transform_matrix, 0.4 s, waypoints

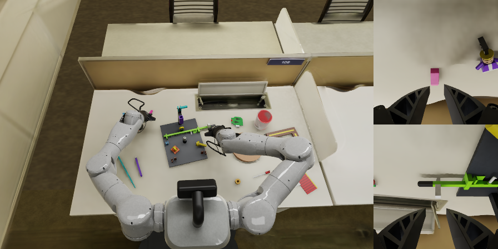R 517 -144 112, 68 15 -72, -22 98 -1, 29. L 657 249 41, 62 -19 -76, 30 95 0, 29. Camera -106 45 1272, 48 -3 -87, -4 -100 1
right matrix: -0.703 -0.215 0.678 0.517 -0.159 0.977 0.145 -0.144 -0.693 -0.006 -0.720 0.112; gripper: 0.029
left matrix: -0.724 0.297 0.623 0.657 0.226 0.955 -0.192 0.249 -0.652 0.003 -0.758 0.041; gripper: 0.029

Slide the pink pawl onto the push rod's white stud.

right matrix: -0.704 -0.214 0.677 0.517 -0.158 0.977 0.145 -0.144 -0.693 -0.005 -0.721 0.112; gripper: 0.030
left matrix: -0.721 0.305 0.622 0.680 0.232 0.952 -0.197 0.240 -0.652 0.002 -0.758 0.014; gripper: 0.024
